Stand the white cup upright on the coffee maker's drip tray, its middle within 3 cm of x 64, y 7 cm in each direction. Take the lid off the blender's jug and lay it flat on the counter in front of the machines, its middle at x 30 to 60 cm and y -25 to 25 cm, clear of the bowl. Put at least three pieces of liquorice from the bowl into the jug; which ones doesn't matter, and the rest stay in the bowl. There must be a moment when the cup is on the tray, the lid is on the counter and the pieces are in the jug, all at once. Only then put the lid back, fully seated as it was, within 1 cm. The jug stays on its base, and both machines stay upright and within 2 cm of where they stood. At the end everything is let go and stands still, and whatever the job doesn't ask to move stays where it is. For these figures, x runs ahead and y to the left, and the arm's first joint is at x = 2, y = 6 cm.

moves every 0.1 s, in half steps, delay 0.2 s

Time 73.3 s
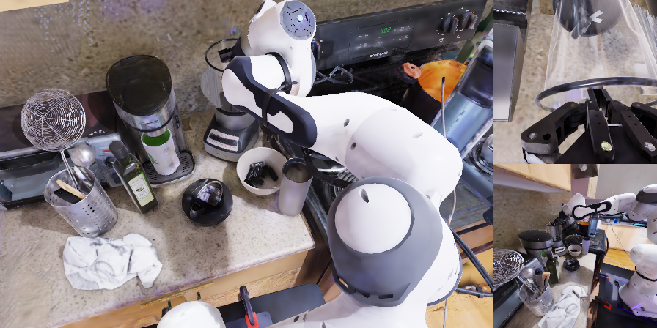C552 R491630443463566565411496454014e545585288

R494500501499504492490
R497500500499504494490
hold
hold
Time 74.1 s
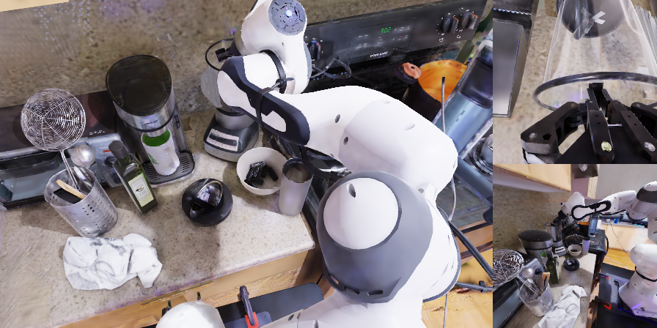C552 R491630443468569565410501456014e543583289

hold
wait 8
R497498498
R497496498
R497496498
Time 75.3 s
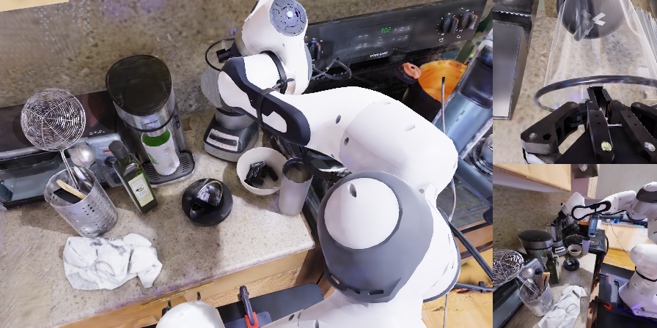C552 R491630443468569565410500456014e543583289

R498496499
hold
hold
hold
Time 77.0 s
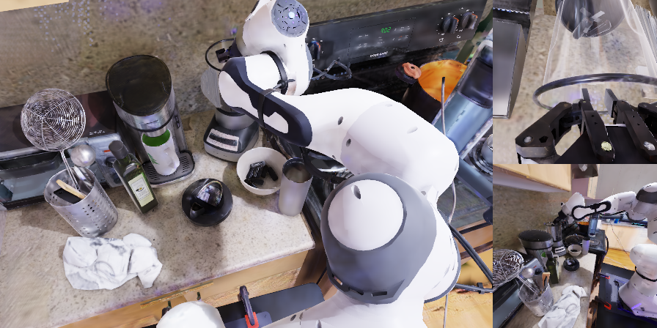C552 R491630443467568566411500455027e544584288

R521428450515500509500
R532422426512502507500
R540436412505502504500
R535458408498500499500
R528490405485498493500
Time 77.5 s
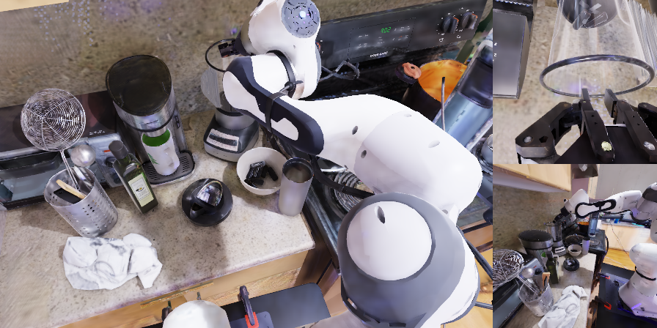C552 R494620437465563570410500455027e547582281

R525512403475498490500
R523524404467498490500
R525538406464498487500
R527550407461500485500
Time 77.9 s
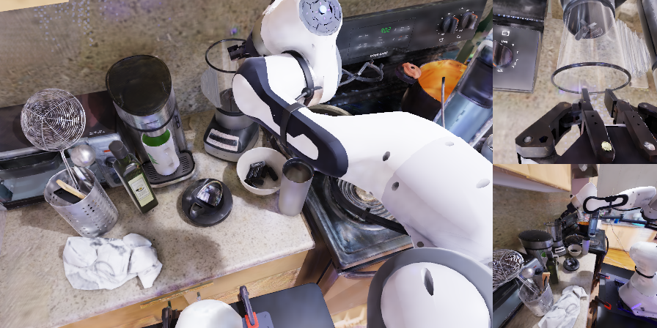C552 R500615424468567567410502456027e550580268

R521552420463500486500
R519566426461500485500
R519578433461502482500
R517576442464502485500
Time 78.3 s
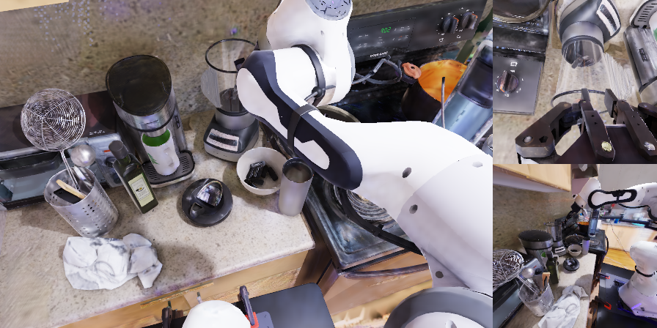C552 R505620412473579555411501455027e550578261

R515582448463502482500
R517590452463502482500
R519594459463504482500
R518602463462504481500
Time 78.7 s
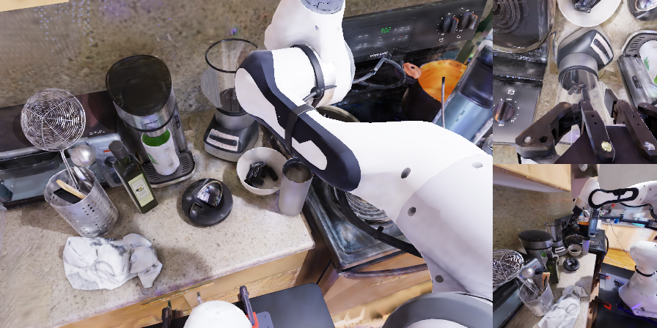C552 R507629404478588542411500454027e548576260

R517604468461504482500
R514602473462504481500
R513600477463506476500
R516598479465506470500
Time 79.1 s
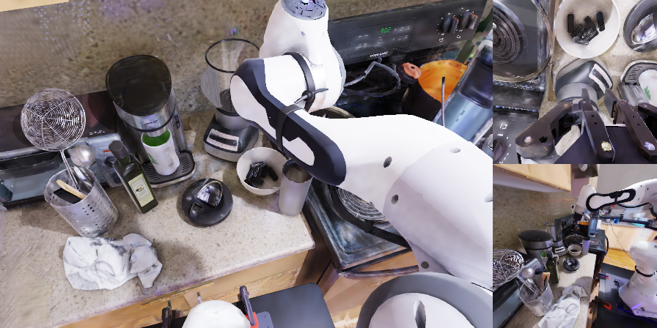C552 R509643398486595528411500454027e545573262

R518580486472508471500
R520574490477510462500
R525574494478512453500
R524574496483512444500
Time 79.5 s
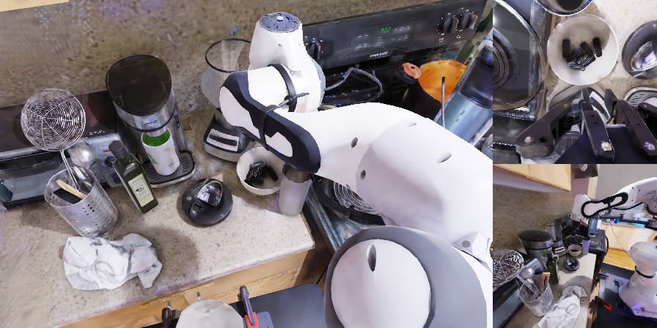C552 R508658393494599514413501451027e541571270

R521570499486512439500
R521562499491512437500
R524556498493512437500
R527534501498512450500
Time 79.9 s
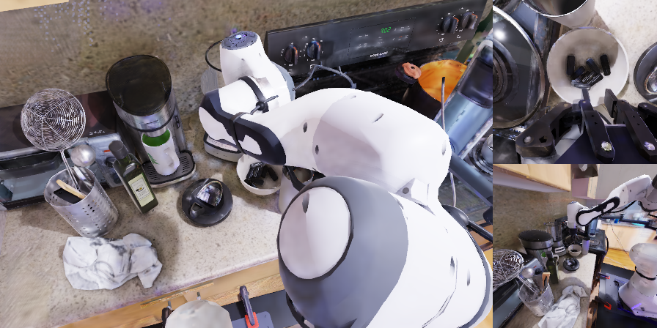C552 R508671392515599505415515450027e533568280

R535528504501512463500
R542522505501512473500
R548522504502514478500
R544522506502512481500
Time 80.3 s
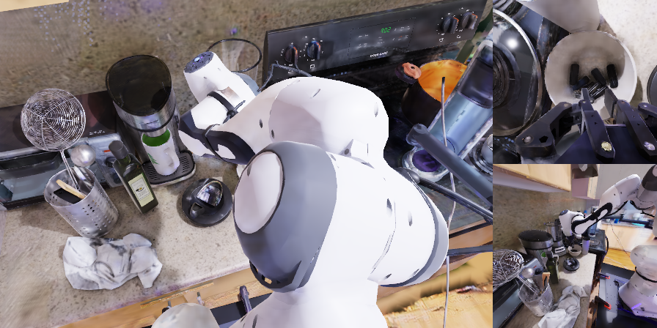C552 R507679391535594502420531449027e525567288

R535518507502512484500
R527514508503512487500
R522514507504512488500
R521514509504512488500
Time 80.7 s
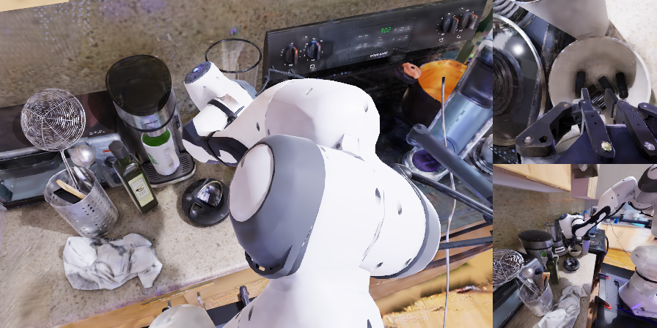C552 R511683391541591501421535450027e524568291

R524514508503510490500
R522512507503510490500
R521506509503510492500
R518502509503512492500
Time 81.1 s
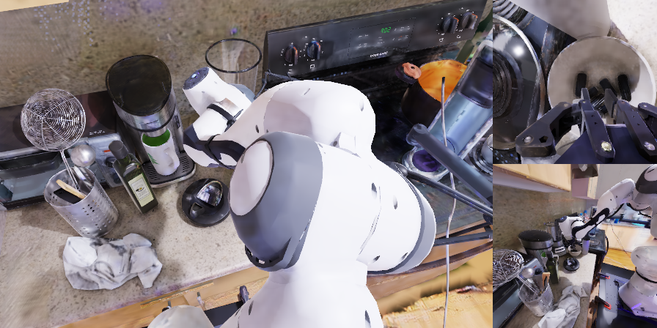C552 R512686391543590501422537450027e524569292

R518498509503512492500
R517496511503512492500
R517494511503510492500
R517494511505510494500
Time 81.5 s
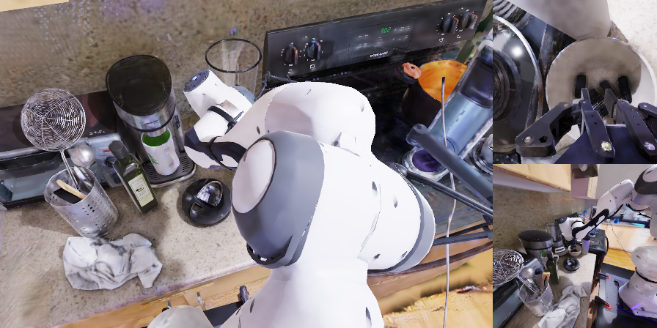C552 R512687390543590501422537449027e524569293

R514494511505510494500
R511494509504506495500
R505496506
R502496504
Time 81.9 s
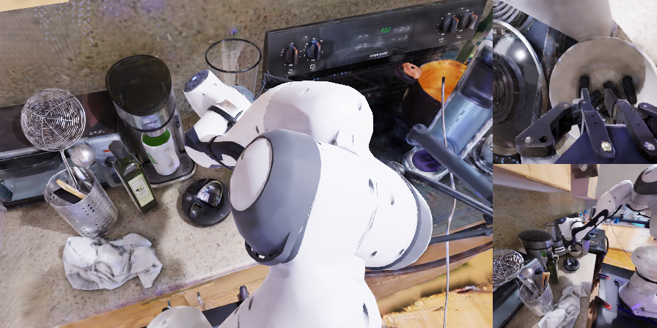C552 R514687391545589500421540453027e524569294

hold
hold
hold
hold
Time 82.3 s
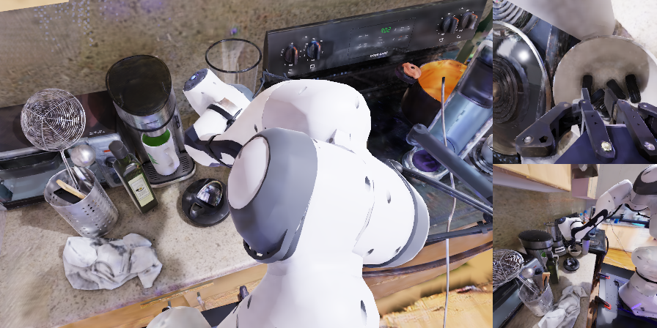C552 R514686392546589500421541454027e524570294

R517526498
R528546499
R530556498499498502500
R523562500
R513558503501498506500
R508550506502498507500
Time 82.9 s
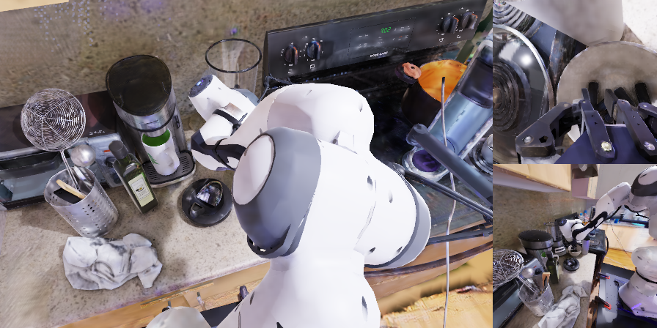C552 R519691391549587499422543454027e525571295

R504540508502498507500
R501532511504498505500
R499522512504498505500
R496520512504500505500
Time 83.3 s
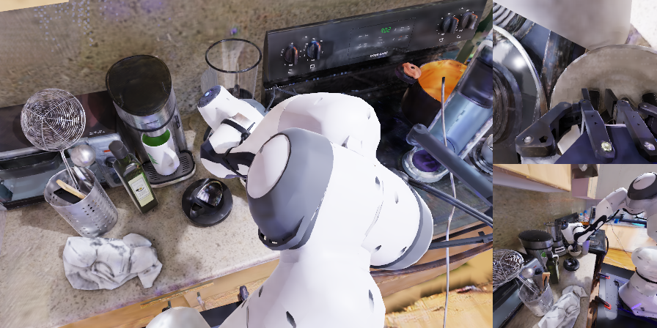C552 R522697390548588499422542453027e528575297

R496518512504500505500
R499520512504500505500
R501522511504498505500
R499520512504498505500
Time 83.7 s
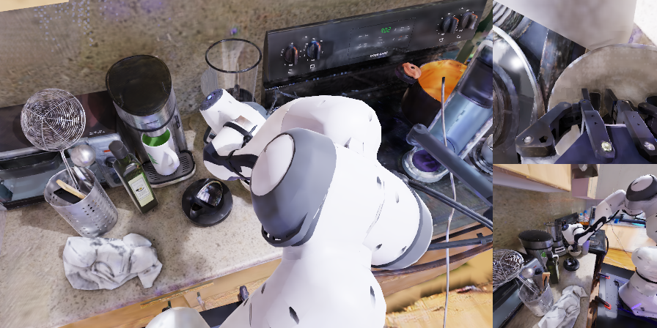C552 R523700390548588499422542453027e529576298

R496516512504498505500
R491510511504500505500
R493508509504500505500
R494506511504500505500
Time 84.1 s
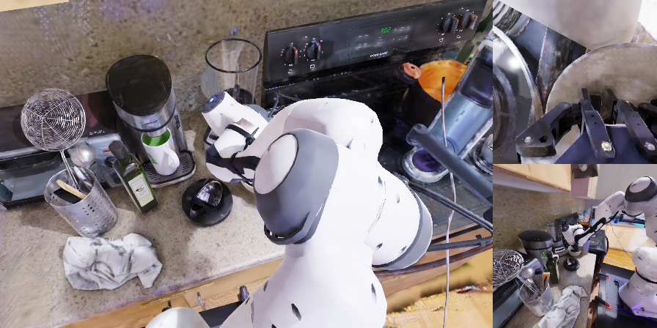C552 R524702390548588499423542452027e529577298

R494504511504500505500
R494504508
R496504505
R496502502
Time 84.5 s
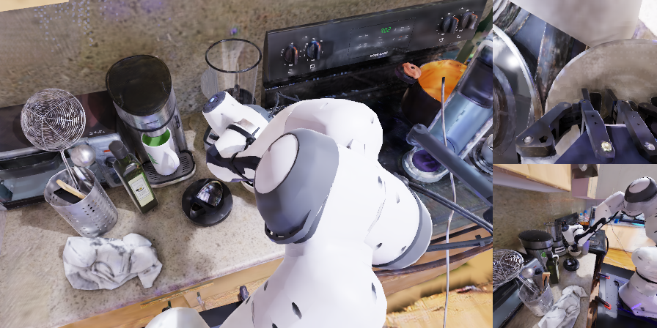C552 R524702391547588499422541453027e530578299

hold
hold
hold
R501498498500500500473
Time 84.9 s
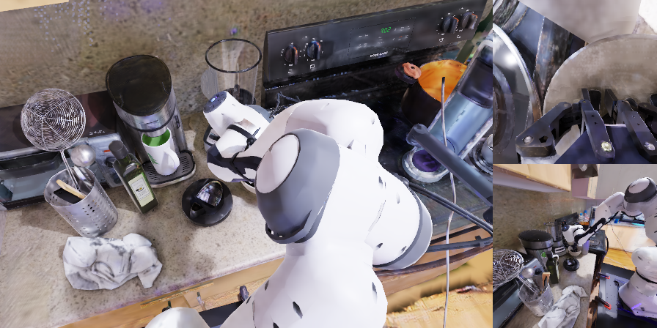C552 R523703392546589500422541453027e530578299

R501500498500500500473
R501500498500500500476
R501500498500500500487
R500500497500500500488
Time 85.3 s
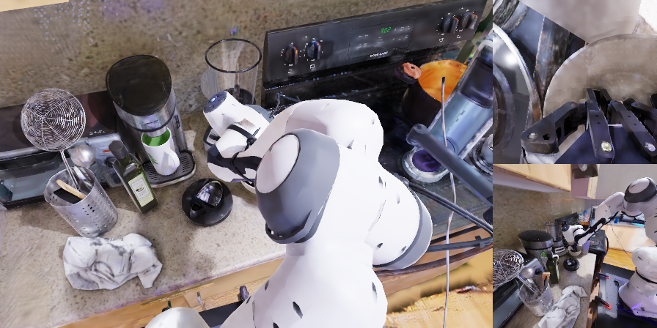C552 R523703392546589500422541453013e530578299

R500500497500500500488
R500500497500500500488
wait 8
R492460497
R484422498
R477384497501500508490
R476358492499498514490
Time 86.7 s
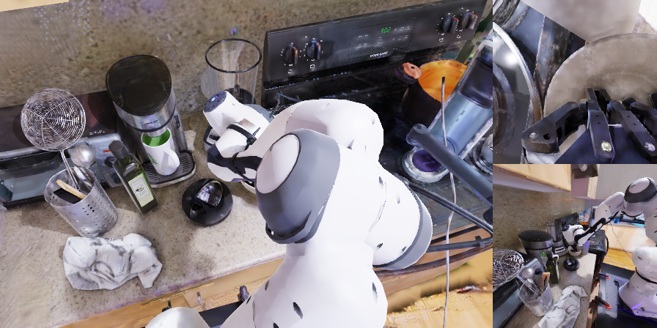C552 R523702392546589501421541454012e530577298

R478350486500498526490
R481358483500496536490
R479376484501494544490
R477392487504494551490
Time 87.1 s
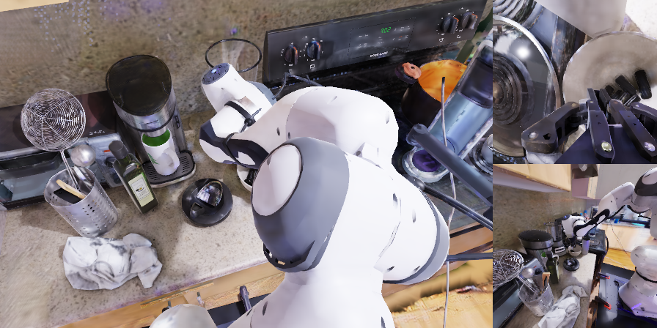C552 R518683395536593503417534456012e529571290

R473396492507492553490
R468394496513492555490
R462384503522490553490
R460376509529490550490
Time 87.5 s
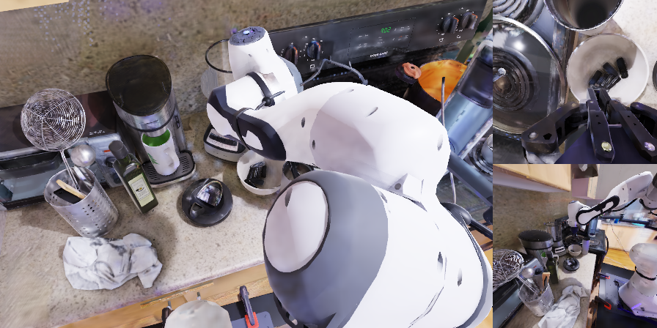C552 R516665394515599507411516458012e532566277

R460370512539490545490
R461366511542490540490e571544405
R460366509546490535490e568550409
R460366507547488534490
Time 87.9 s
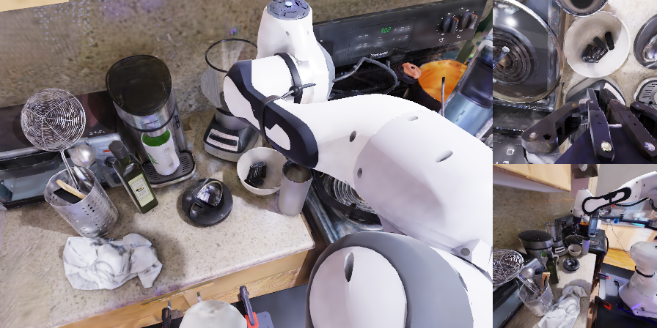C552 R514646397495597524409505459012e539568265

R457370517548488532490
R456376527550488531490
R446394554549488528490
R437410578549488525490
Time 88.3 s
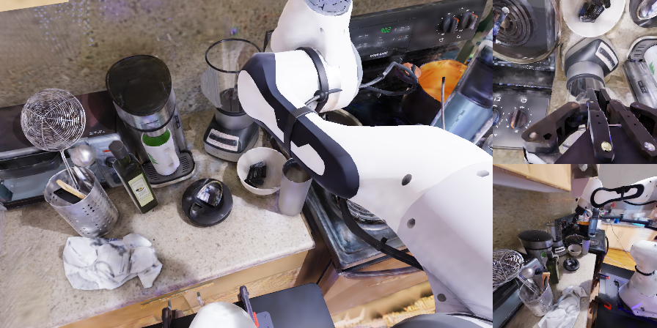C552 R512625401480586547408501460012e546573254

R434446588539490518490
R431476596527490514490
R436496599520492510490
R451500583514494505490
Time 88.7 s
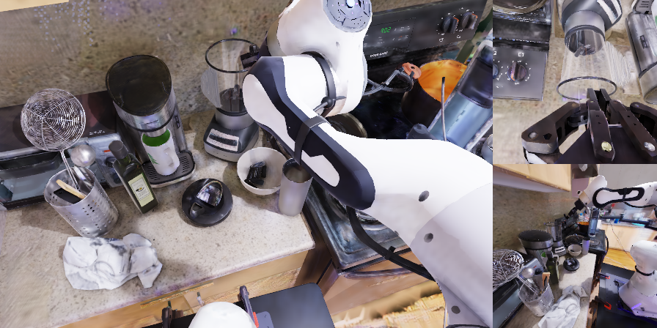C552 R506611411470570565409500458012e550578254

R457502585512496504490
R462502589512498504490
R461504599513500503490
R467504586510500500490
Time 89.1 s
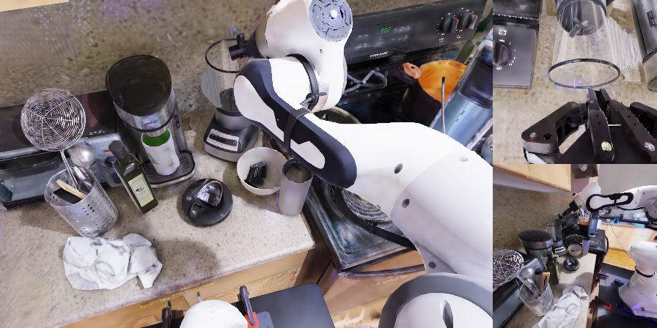C552 R499611422464562570410498456012e550580265

R466518583
R469530580501500496490
R472538579498500493490
R477530566498500493490
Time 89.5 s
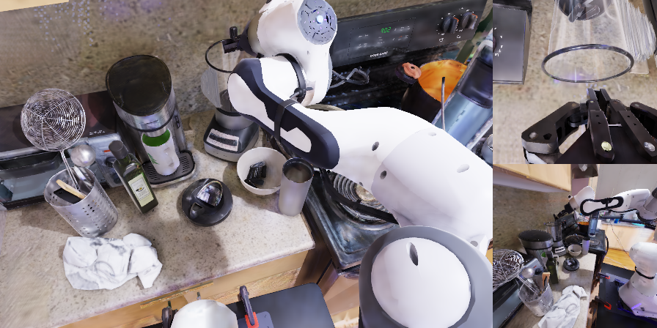C552 R494614433462558572411497455012e549582275

R485532549495502491490
R492530534493502489490
R497532523491502488490
R499532517491502488490
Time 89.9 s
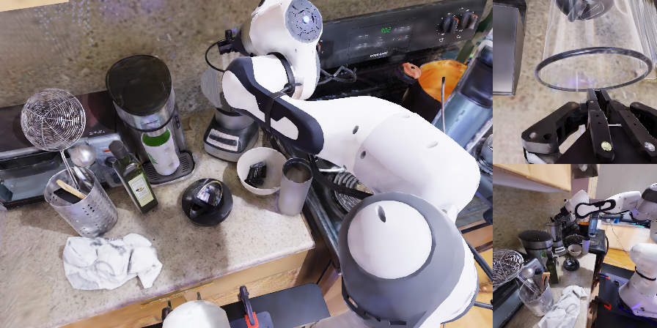C552 R491621440462560570411496455012e547583283

R499528514491502485490
R500524513493500487490
R500520513493500487490
R500518513491500488490
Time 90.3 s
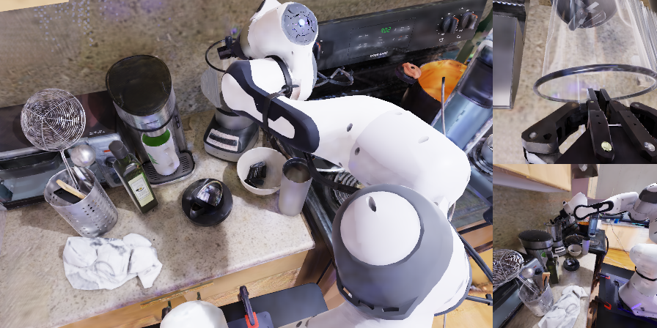C552 R491626441463563569411496455012e546584286

R500518513491502488490
R497516513491500488490
R497510513494500488490
R497504513496500489490
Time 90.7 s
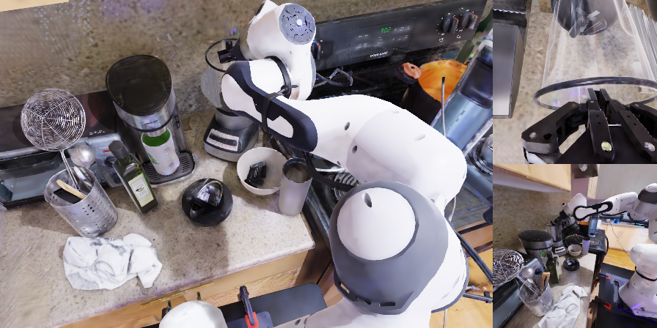C552 R491629441464565567411497455012e545584287

R499500512497502490490
R500498510497502490490
R500498510497502490490
R500498510497500490490
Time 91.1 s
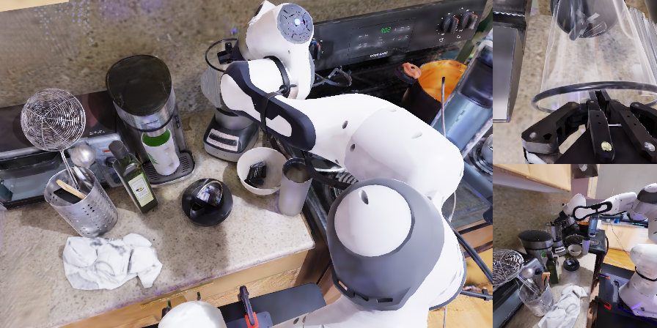C552 R491630441464566566411497455012e545584287

R500498510498500493490
R499498507
R501500506
hold
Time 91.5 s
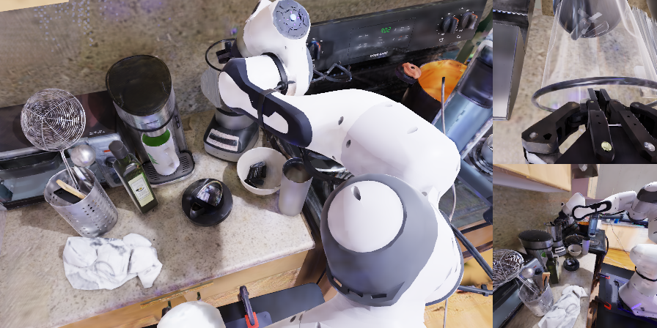C552 R490630442466568565411499455012e544583288

hold
hold
hold
hold
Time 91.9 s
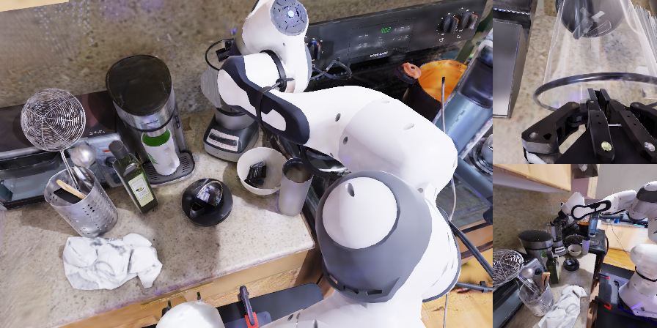C552 R491630443467568565410500455012e543582289

hold
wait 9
R497498498
R497496498
R497496498
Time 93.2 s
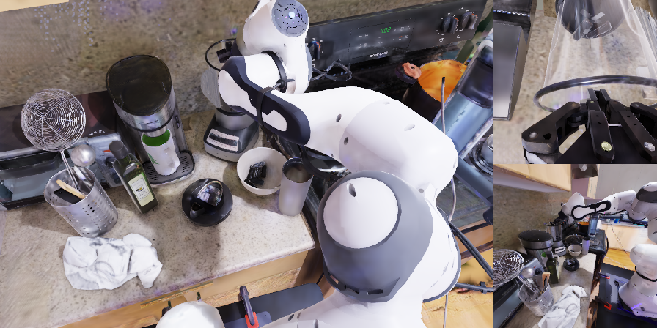C552 R491630443467568565410499456012e543583289

hold
hold
hold
hold
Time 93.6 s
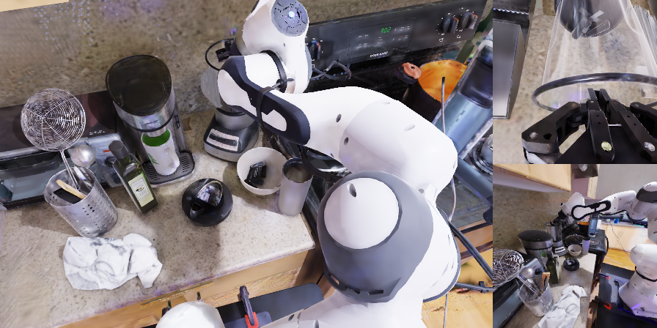C552 R490630443467568565411499455012e543583289

hold
R502502497500500497516
R502502497500500497516
R502502497500500497516
R502502497500500497506
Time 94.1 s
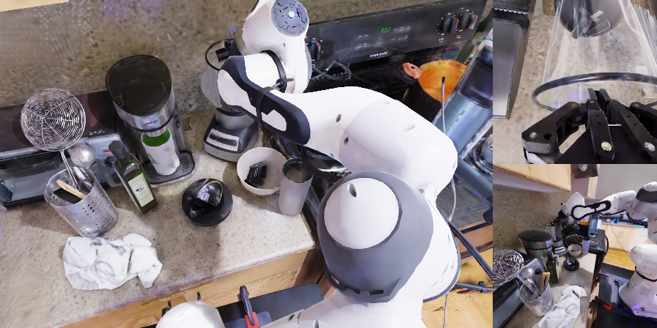C552 R490630443467568565411499455016e543583289

hold
hold
hold
hold
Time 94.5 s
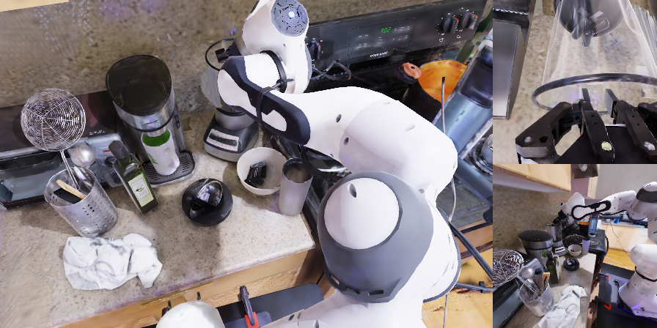C552 R490630443467568565411499455027e543583289

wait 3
R512460474509500505500
R522422449518500509500
R522418423520496510509
R519434406518494509509
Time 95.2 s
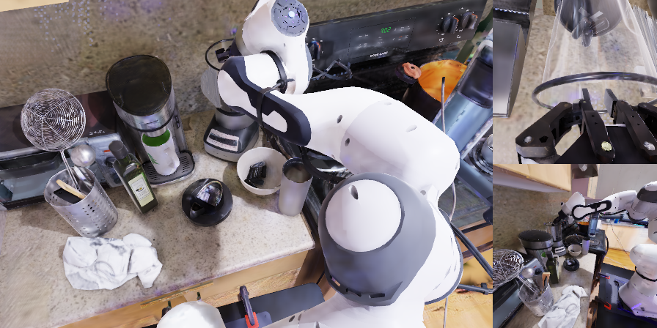C552 R491627442467567566411500455027e544582286

R509456401515490509507
R496476426513490510500
R488490427508486509513
R482500423505482509513
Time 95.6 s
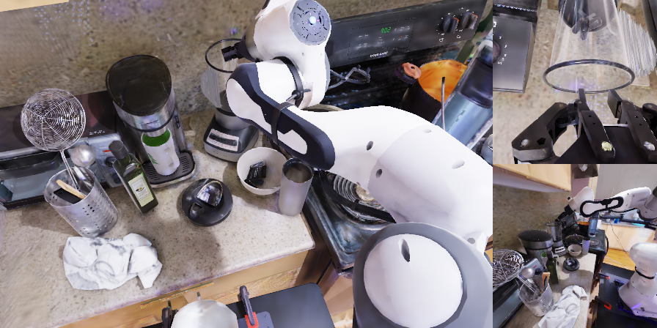C552 R495618429465562570411502454036e548580273

R479504413505480509511
R483504427503482510500
R484510422503482510513
R482516418503480510513
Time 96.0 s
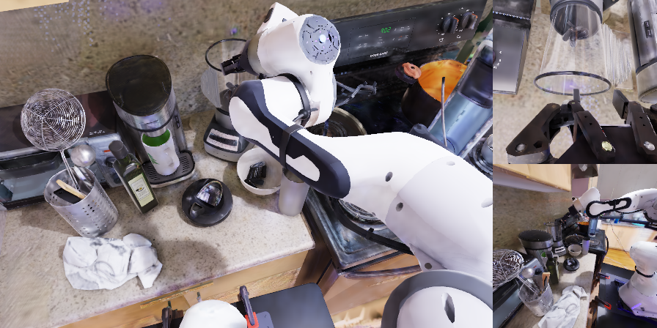C552 R494618418462561569414503449049e552582263

R477524409501478508510
R480516424501482508500
R479522426503480510500
R476528426503480510500
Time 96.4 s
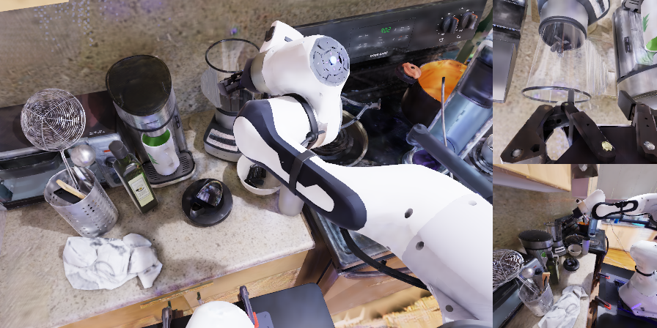C552 R493622407457562566418503443062e556586254

R474538419501478508500
R477528434503482510500
R476532436503482510500
R476538436503482510500
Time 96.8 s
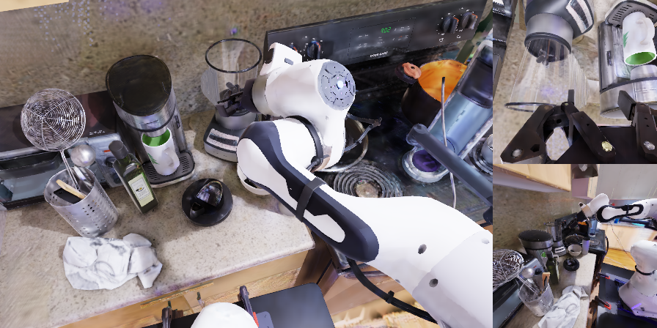C552 R491629397452563561422502437062e559592247

R473550431502480507500
R477542444502484507500
R477544444504484508500
R476548443504482508500
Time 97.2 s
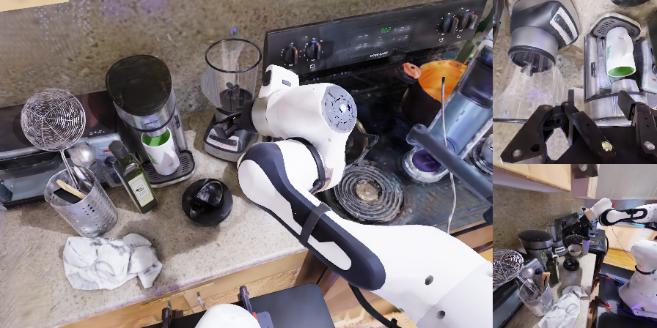C552 R489636388448564557427502431062e561597240

R475556438504482508500
R479544448503484510500
R478544447503484510500
R477546444504484508500
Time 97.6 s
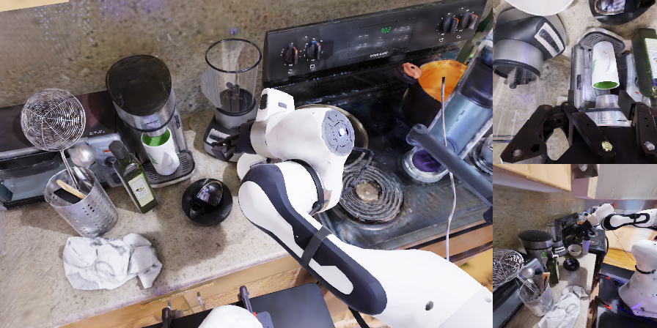C552 R487645379444565552433502426062e562602235

R474554439504482508500
R476540449504486508500
R475540448503484510500
R474542445504484508500
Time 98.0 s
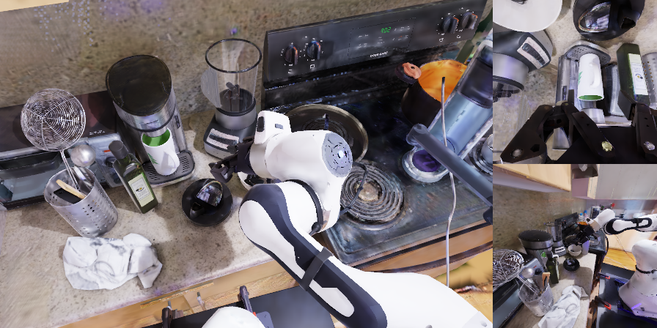C552 R485653371441565547438501422062e562607230

R474552439504482508500
R477540452505486509500
R477546457505488509500
R477552462505488509500
